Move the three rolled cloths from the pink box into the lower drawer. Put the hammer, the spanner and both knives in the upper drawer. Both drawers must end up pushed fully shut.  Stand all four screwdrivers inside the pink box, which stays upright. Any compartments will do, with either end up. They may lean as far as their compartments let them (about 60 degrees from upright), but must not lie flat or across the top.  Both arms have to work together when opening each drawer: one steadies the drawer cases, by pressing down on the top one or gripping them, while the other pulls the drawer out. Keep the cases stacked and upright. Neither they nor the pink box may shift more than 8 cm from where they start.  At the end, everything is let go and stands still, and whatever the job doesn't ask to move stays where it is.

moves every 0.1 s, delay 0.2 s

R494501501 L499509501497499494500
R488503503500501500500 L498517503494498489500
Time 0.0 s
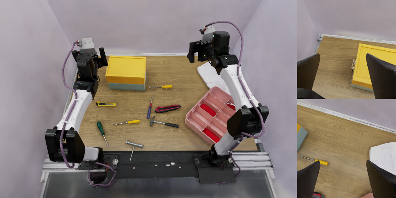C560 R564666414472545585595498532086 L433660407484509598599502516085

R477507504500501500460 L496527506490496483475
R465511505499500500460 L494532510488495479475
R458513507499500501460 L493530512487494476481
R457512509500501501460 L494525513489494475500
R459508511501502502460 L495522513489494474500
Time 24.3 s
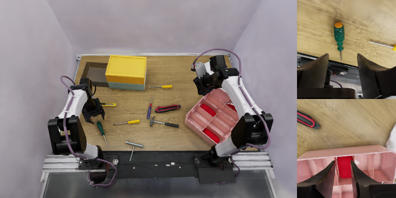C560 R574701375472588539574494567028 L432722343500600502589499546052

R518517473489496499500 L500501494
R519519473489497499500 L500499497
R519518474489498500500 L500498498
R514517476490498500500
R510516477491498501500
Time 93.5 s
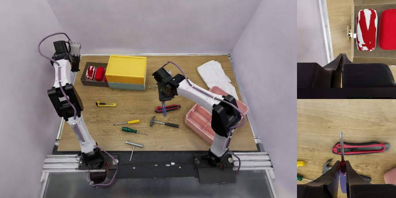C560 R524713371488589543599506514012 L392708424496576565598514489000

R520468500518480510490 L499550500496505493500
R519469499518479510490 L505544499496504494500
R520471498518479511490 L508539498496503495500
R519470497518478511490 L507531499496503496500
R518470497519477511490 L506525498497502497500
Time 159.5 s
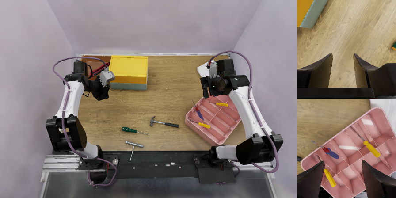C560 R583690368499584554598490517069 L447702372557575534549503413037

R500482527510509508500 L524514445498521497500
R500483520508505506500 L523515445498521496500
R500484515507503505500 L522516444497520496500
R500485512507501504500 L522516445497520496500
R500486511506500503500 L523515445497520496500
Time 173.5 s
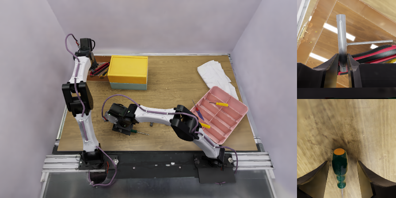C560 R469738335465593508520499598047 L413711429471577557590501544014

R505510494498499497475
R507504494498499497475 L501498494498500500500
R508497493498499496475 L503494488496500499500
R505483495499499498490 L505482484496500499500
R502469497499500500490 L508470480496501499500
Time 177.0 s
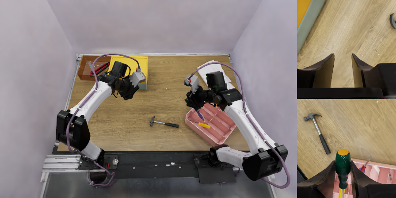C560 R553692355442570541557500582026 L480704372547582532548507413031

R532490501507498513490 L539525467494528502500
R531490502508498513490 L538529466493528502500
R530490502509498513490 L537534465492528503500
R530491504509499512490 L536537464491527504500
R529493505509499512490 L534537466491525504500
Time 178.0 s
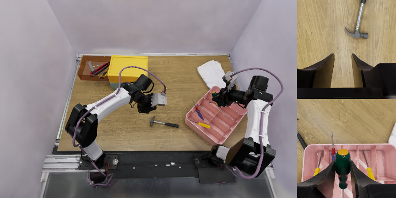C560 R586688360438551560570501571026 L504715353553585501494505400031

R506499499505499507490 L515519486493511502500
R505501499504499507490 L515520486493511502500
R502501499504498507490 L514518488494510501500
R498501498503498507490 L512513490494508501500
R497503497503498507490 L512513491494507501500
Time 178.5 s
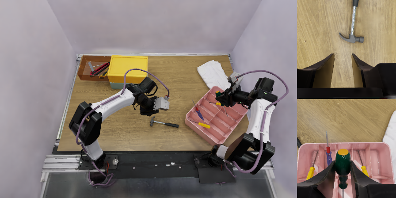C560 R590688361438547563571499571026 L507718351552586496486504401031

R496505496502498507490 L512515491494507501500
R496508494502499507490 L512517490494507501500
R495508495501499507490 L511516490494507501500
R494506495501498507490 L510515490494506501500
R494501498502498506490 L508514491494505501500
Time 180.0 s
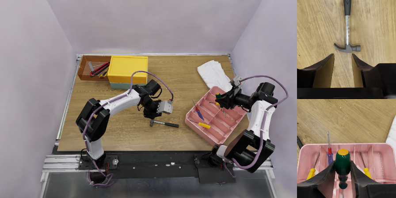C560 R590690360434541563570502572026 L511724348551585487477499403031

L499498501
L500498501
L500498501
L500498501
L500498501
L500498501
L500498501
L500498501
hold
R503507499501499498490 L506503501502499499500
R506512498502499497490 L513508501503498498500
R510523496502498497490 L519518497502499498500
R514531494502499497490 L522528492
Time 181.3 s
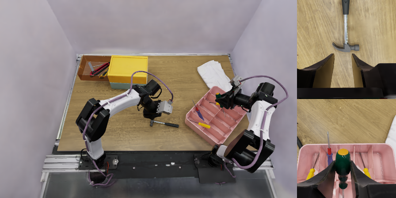C560 R590691360434541563570501572026 L511724348550585487477498403031

R515536492 L518536491
R513538490502499499490 L514542493498498503500
R511532492503498499490 L509542497498497504500
R510528493503498499490 L505540499499497504500
R508521495504498499490 L500537498499498504500
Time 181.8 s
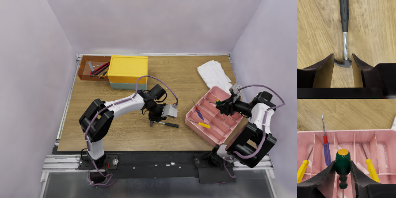C560 R594704356435543563570503571026 L519728345554583488475502403031

R506516496504499500490 L498536497498498505500
R504512497503499500490 L496531497498498505500
R503509497 L496527497498498505500
R501505498 L495523496498498505469
R500502498 L495522496498498504469
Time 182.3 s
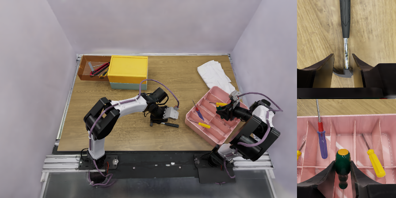C560 R597713354435543562570502572026 L521734345553584488476501403031

R499500499501500502516 L493520494497498505480
R500499499501500502516 L491518493497498506500
R500498499501500502515 L490510493496498506500
L490503493496498507500
R502493493 L492488496497495505500
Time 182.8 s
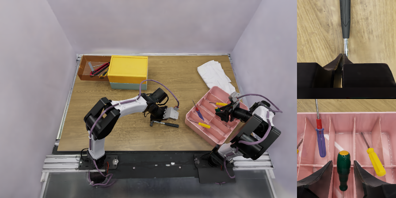C560 R598714353435543563569500572040 L521735345553584488477501403000

R503489487499499503500 L496473502500492503500
R503490488499499502500 L499475504501492502500
R511483487499499502500 L491470508503487500500
R517478484 L482472511503482500500
R515473490499501501460 L471474515502477500500
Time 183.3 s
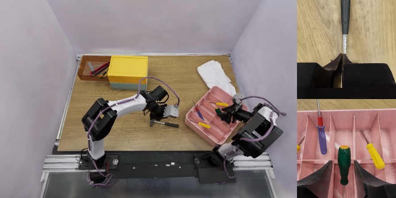C560 R600713351435541564570500571040 L520728345552585490481500402000

R504472495498502500460 L464476519502474500500
R481475505497499499472 L458483522501471500500
R470475515497499498500 L457489522500471501500
R464476522497500498500 L458491522500471501500
R464480525497503499500 L459490524501471500500
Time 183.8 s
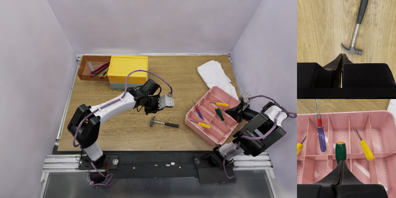C560 R603706350436540566572500570000 L512714351558581508505506400000

R465485525496505502500 L459490525501471500500
R468487527495506502500 L458490525501471500500
R471488530496507500500 L459491526501471500500
R472489531497508499500 L458492526501471500500
R472489532498508498500 L458492525501471500500
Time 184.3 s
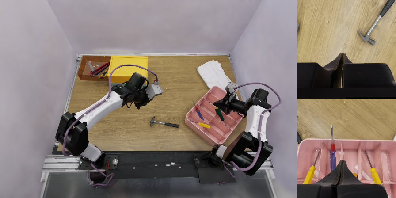C560 R586698357432541561567500574000 L499705360555578529536509407000

R473487534499509497500 L458492526501470500500
R474486536500509497500 L459491527501470499500
R473485537501509497500 L460489529501470499500
R474483539502509497500 L461486532502470499500
R473481542503509497500 L462482534503470498500
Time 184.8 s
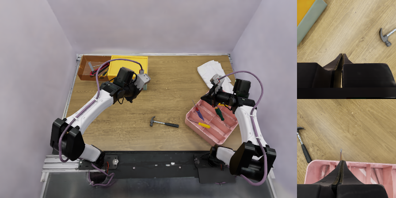C560 R570696365431544557565504576000 L485700369545576547564509424000

R473476544505509496500 L463481536504470498500
R472474544506509497500 L462485536503469498500
R472474543506509497500 L462489537501469499500
R471475543507509498500 L462494538500469499500
R470475543507509498500 L461499538499469499500
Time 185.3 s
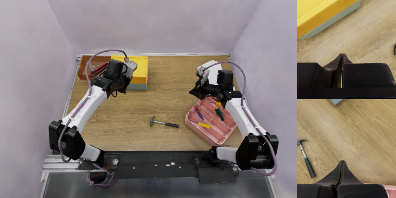C560 R556695373431548554564506576000 L472691380530572563585509448000

R468475543507508498500 L460501537499469499500
R468474543507508499500 L459500536499469499500
R467473543507508499500 L458499536500468499500
R467474542507508499500 L457500536499468499500
R466474541507508500500 L457502535499468500500
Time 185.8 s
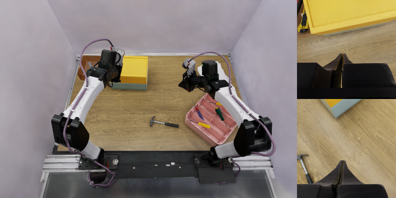C560 R542692384432551553564506577000 L460686393511571570597506478000

R465476540506508500500 L456505534498468500500
R465478539506508500500 L456507532498468500500
R465479538505507500500 L455509531498467500500
R465480536505507500500 L454509531498467500500
R465482536504507500500 L455510533498468500500
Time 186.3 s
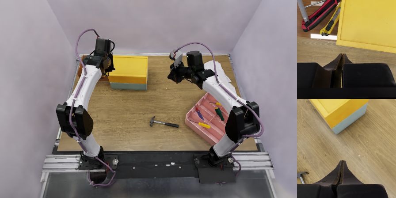C560 R527689395433552553564504577000 L447683405490570571599503511000

R464484535504507499500 L456510534499470500500
R464490534503507499500 L456515533499470500500
R465495532502507499500 L456519531498470500500
R465496531502507499500 L460526525497471501500
R464493532503506500500 L465533519496472501500
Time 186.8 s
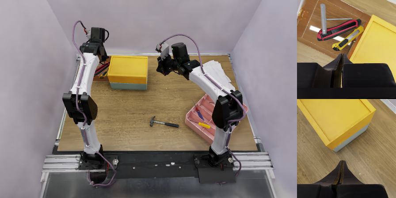C560 R512689406433553553564503577000 L434681419471570566591499541000

R463490533504506500500 L474537507495478502500
R463489533505506501500 L480535501495482502500
R466497530505506501500 L485526498497487503500
R470504526504506500500 L486520499498490503500
R480504519503507500500 L488520500497492504500
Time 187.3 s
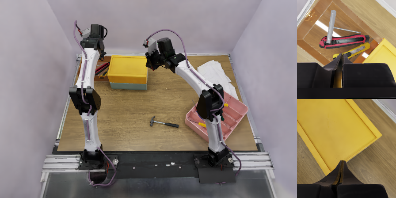C560 R497691417433553552563503578000 L428686426459571557580498560000

R487505515503507500500 L488514502498494504500
R494504510503507501500 L488511503499494504500
R496497510505506502500 L488511503499494504500
R496499510505506502500 L490511503499495503500
R496499510506506502500 L492511503499496503500
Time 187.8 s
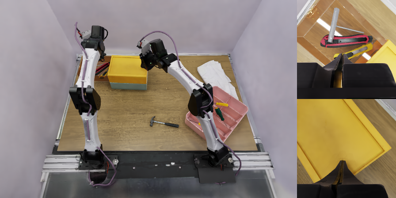C560 R491699420434555551563503578000 L426689425456572554577499564000

R496494511507506502500 L495508502
R497497509506506502500 L498504502
R499500506504506501500 L500502502
R500503504503506500500
R501506503501506499500 L502501501
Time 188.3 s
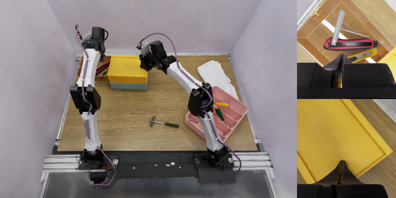C560 R490700422433552552563502578000 L424691425452571552574502567000

R502509502501506498500 L502501500
R502512501500506498500 L502501499
R503512500499506498500 L501501499
R503512500499506497500
R504512499498506497500
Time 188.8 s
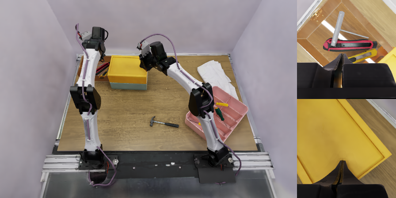C560 R489700423432549554563501578000 L424691426451570552574502567000

R504512499498506497500
R504512499497506496500
R504512498497506496500
R504511498497506496500
R504512498497505496500
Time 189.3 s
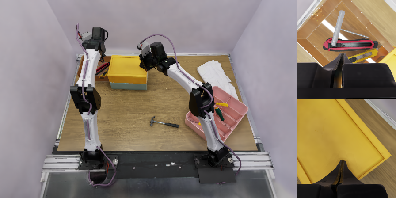C560 R489700423432548555563501578000 L424692425451571551574502567000

R505511498497504497500
R504511498497502497500
R504511498497501498500
R504510499497501498500
R504509499497500498500
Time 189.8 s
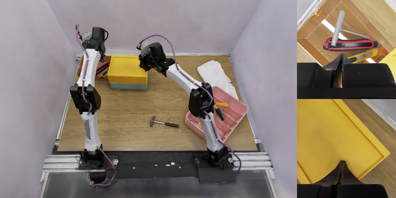C560 R489700424435548558566500575000 L424692425451571551574502567000

R504509499497500498500
R503509498498500498500
R503509499498500498500
R504509499498500498500
R504509499497500498500
R504509499497500498500
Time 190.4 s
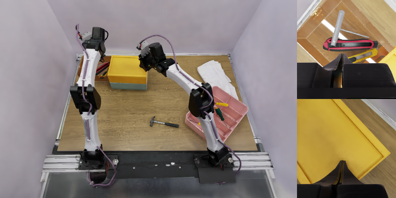C560 R489700424435548558567500575000 L424692425452571552574502567000

R503509498498500498500
R503509498498500498500
R503509499498500498500 L507497498501506500500
R503509499498500498500 L514496496501511500500
R503509499498500498500 L524493487501519500535
R503509499498500498500 L532481483504525500535
R503509499498500498500 L540473479506530500530
R503509499498500498500 L544471479508533500500
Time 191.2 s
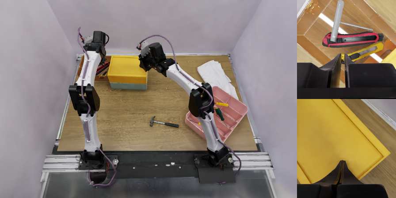C560 R489700424435548558567500575000 L426697421456574551579505561019

R503509498498500498500 L545476479507533500500
R503509498498500498500 L544485478505533500500
R503509498498500498500 L543490479504533501500
R503509498497500498500 L544493478504533501500
R503509498497500498500 L544495476504533501500
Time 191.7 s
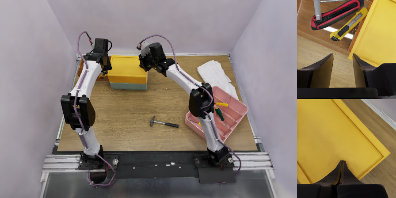C560 R489700424435548558567500575000 L440692409478574564595503530035

R503509499497500498500 L544496475504533500500
R503509499498500498500 L543498475504533500500
R503509499498500498500 L542500476504533500500
R503509498497500498500 L542504475504533500500
R503509498497500498500 L542506474504533500500
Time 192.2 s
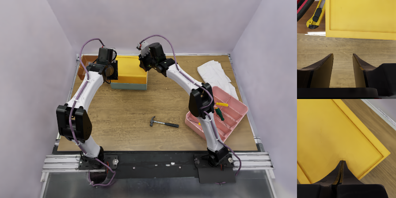C560 R489700424435548558567500575000 L453695398502574567600503494035

R503509499497500498500 L542507474504534500500
R503509498498500498500 L543506474504534499500
R503509499498500498500 L543506474504534499500
R503509498497500498500 L543506472503533499500
R503509499497500498500 L542507471503533499500
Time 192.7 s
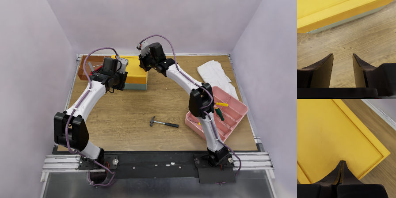C560 R489700424435548558567500575000 L466700386525575561591502459035

R503509498498500498500 L542507471503533499500
R503509499498500498500 L541508470503534498500
R503509498497500498500 L541508469503534498500
R503509499497500498500 L541509469502534498500
R503509499497500498500 L541509468502534498500
